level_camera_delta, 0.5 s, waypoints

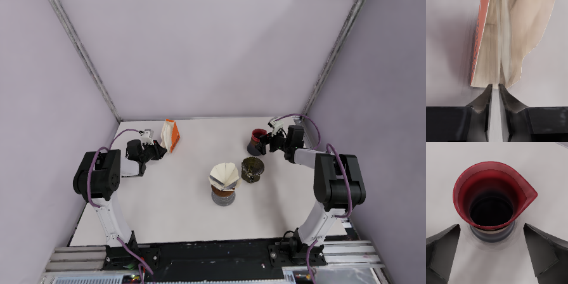R 247 709 599, -52 40 75, 82 2 57, 85. L -266 767 601, 39 34 86, 90 -32 -29, 9. Camera 808, -1 76 65, 100 1 0

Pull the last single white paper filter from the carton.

R486514521502502500501 L501504508500500499501
